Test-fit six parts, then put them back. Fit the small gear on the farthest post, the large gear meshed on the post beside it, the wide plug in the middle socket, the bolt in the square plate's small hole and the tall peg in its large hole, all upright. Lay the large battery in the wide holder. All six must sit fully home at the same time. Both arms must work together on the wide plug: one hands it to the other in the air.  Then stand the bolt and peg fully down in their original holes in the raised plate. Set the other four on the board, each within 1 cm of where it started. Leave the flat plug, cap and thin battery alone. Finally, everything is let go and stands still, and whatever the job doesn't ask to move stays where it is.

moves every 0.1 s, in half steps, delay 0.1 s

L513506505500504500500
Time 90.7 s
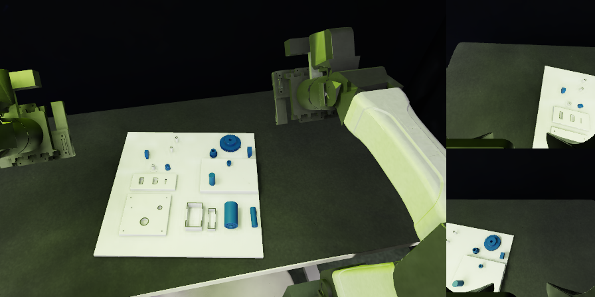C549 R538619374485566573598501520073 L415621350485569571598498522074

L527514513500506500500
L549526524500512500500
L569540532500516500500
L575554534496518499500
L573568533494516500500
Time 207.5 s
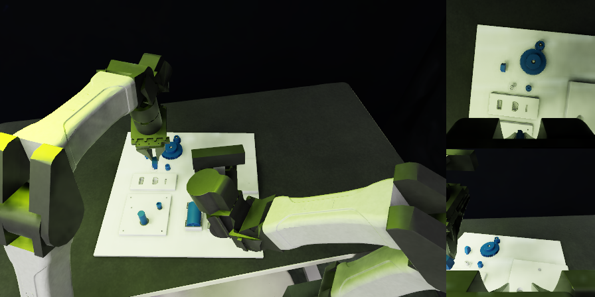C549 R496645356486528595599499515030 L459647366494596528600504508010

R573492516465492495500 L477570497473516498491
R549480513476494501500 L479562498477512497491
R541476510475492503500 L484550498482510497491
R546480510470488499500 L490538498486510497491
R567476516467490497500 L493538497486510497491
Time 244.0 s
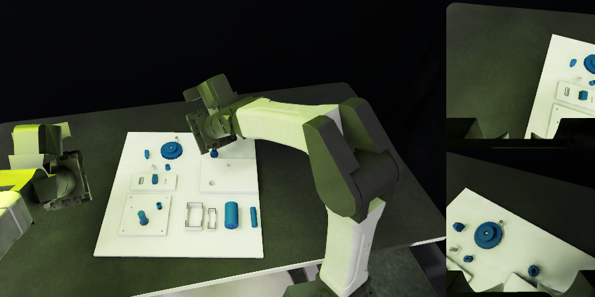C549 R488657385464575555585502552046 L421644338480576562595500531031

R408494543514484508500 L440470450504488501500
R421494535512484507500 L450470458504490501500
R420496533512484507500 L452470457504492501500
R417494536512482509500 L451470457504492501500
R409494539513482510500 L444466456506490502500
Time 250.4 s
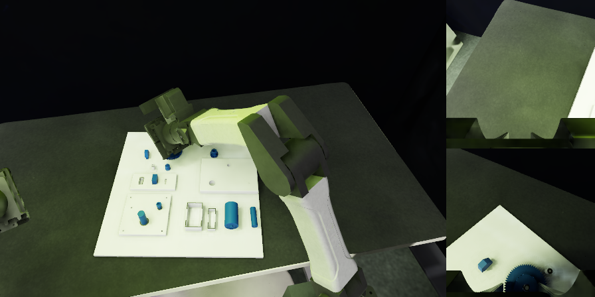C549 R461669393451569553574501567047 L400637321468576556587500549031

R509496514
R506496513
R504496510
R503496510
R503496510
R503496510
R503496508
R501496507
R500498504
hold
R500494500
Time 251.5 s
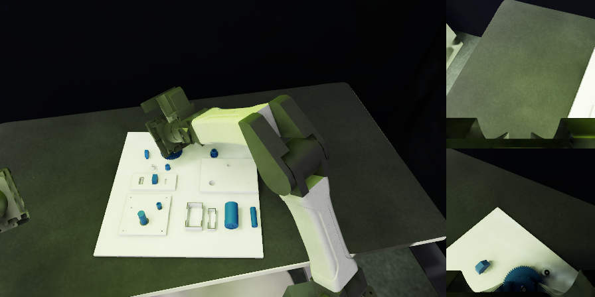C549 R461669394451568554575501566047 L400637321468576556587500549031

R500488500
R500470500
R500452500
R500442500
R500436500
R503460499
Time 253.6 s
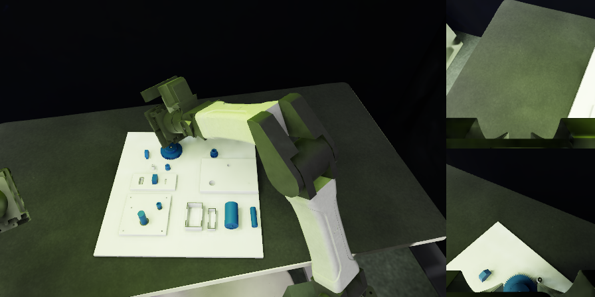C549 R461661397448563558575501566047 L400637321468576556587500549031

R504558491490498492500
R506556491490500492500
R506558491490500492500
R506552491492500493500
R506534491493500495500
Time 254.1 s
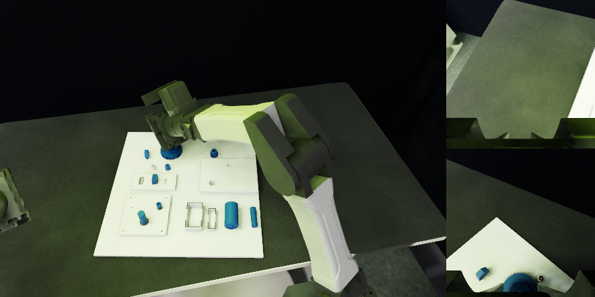C549 R462667396450566556575501566047 L400637321468576556587500549031

R502512494
R498496499
R497492501
R497492501
R497492501
R497492501
R497492501
R497494501
R497492501
R497494501
R497494501
R497494501
R499494502
R499494502
R499494502
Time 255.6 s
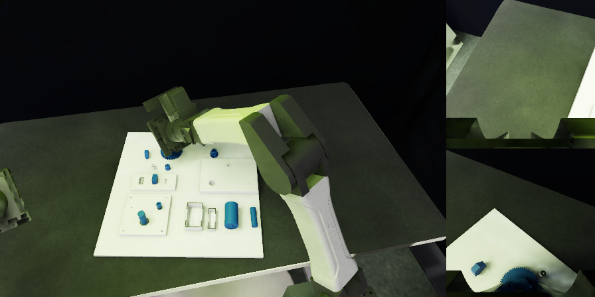C549 R462669396451567555575501566047 L401637321468576556587500549031

hold
hold
hold
hold
R501498498500500500460
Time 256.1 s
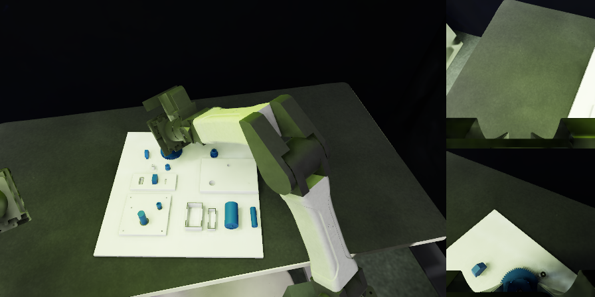C549 R462669396451567555575501566047 L401637321468576556587500549031

R500496500500500500460
R500494500500500500467
R500492500502500501471
R500464500502498501471
R500438500502498501471
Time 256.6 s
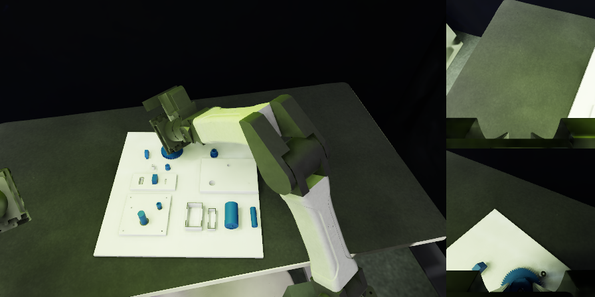C549 R462668395451568555575501566030 L401637321468576556587500549031

R500414500
R500396500
R501412498
R503440497
R521470496501502498490
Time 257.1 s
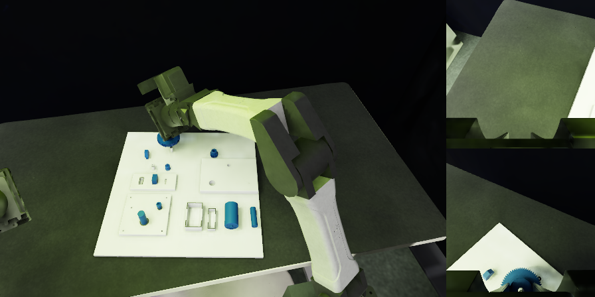C549 R461653397449565556575502566030 L401637321468576556587500549031

R535488499499506497490
R562488506499512497490
R585484513500516500490
R589486514503516499490
R590488517504518501490
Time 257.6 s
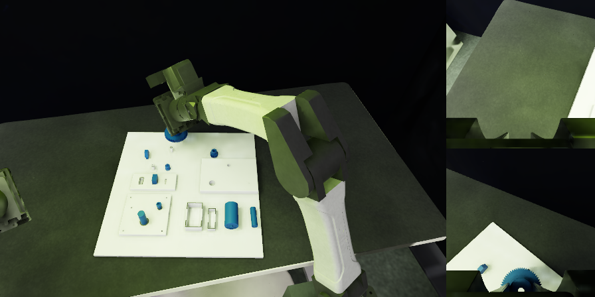C549 R471651398454567558579502561030 L401637321468576556587500549031

R587490515504518501490
R579490512506516502490
R583486518507518503490
R586482521509518504490
R579482523509518504490
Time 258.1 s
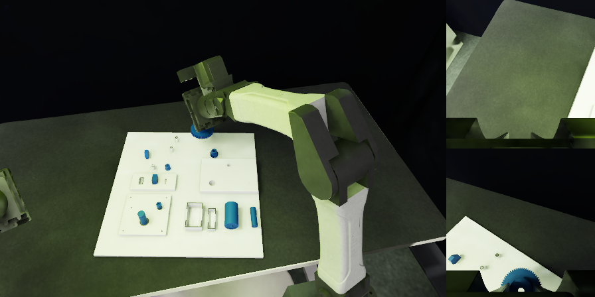C549 R488651400461567563586501552030 L401637321468576556587500549031

R577502522509518504490
R574522521509516504490
R557528514507512503490
R542522514507508503490
R526508515509506504490
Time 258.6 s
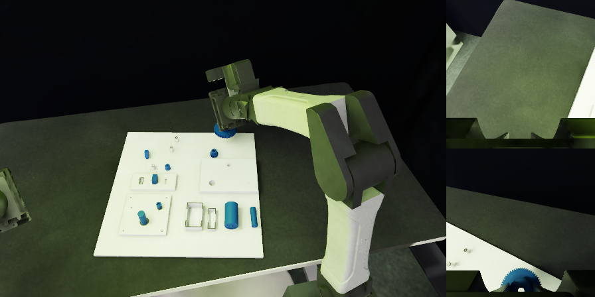C549 R502655403468567567591501542030 L401637321468576556587500549031

R513522512509502504490
R509538504506502502490
R506546500
R506548500500500500490
R505548504
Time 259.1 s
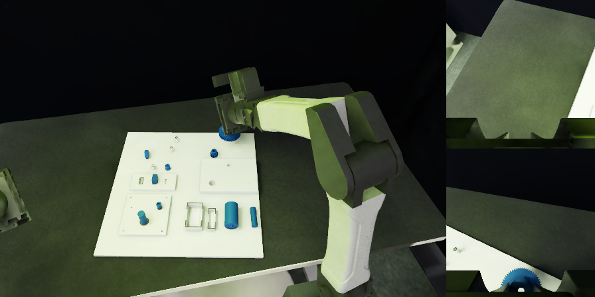C549 R504658403468565569591501541030 L401637321468576556587500549031

R506552502498500499490
R507556499
R508550497
R506546496496500499490
R505544498
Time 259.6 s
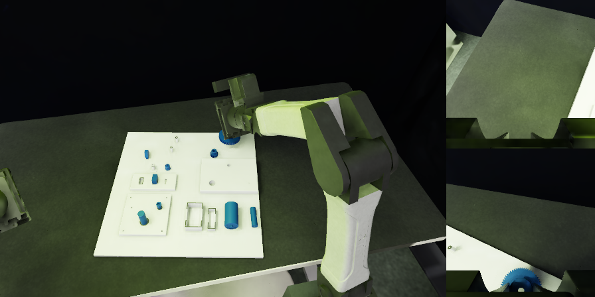C549 R504662403468565569591501541030 L401637321468576556587500549031

R505546498497500497490
R506550496
R509544495
R507538494
R507532494
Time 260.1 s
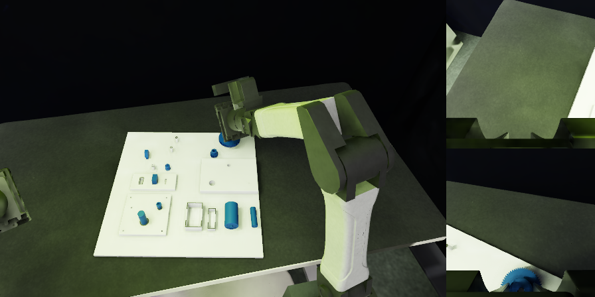C549 R504664403468566568591501541030 L401637321468576556587500549031

R506530496
R506532496
R506532496
R507528494
R506518496
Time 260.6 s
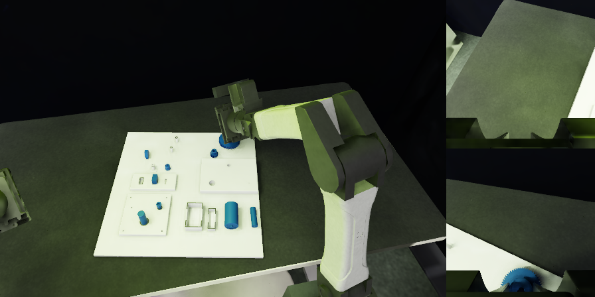C549 R504668403469567568591501541030 L401637321468576556587500549031

R504504501
hold
hold
hold
hold
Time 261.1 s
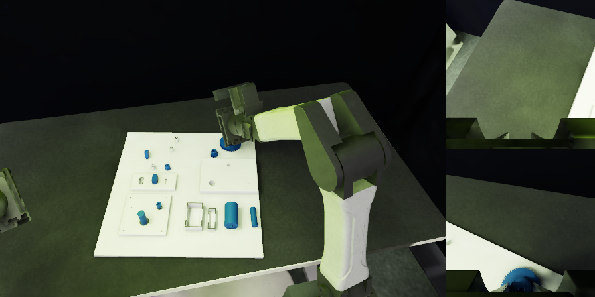C549 R504668403469567568591501541030 L401637321468576556587500549031

hold
R498494499497500501514
R499486497497500501514
R501468496500500500514
R501450496
R501434496
R501414498
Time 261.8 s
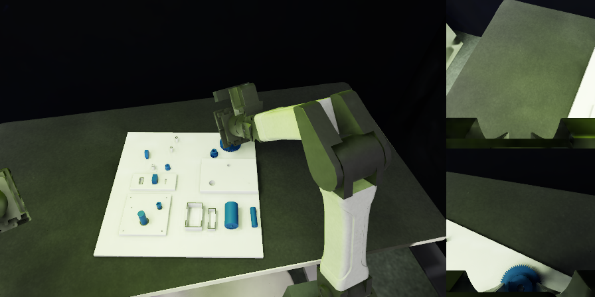C549 R505669402470569566591501541043 L401637321468576556587500549031

R487410495503504503500
R477416489503506503500
R454440469497512501500
R436460451492516499500
R428468443489518500500
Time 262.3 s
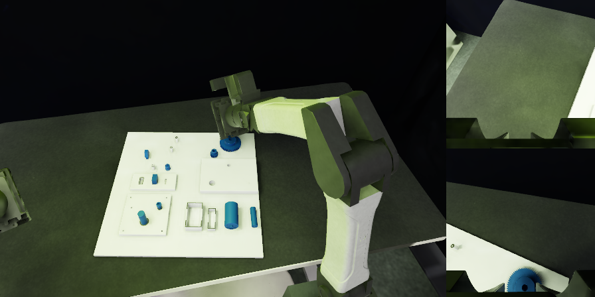C549 R500660400472569567592501539043 L401637321468576556587500549031

R430468444491522501500
R438470450491528501500
R440476450490532498500
R464482466492528499500
R460494460490526498500
